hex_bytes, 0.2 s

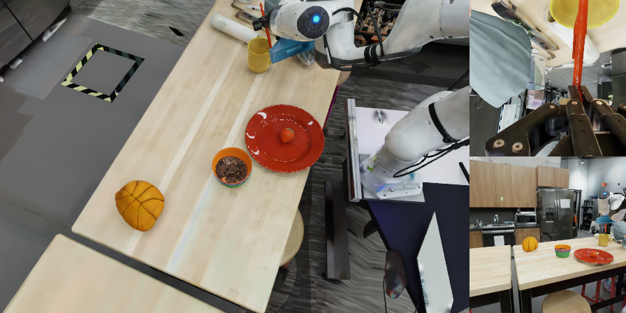R 94 683 836, -23 61 76, -93 9 -35, 7. Camera 904, 0 89 45, 100 1 0

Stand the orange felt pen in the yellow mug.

7A18088748626D28A4FEE
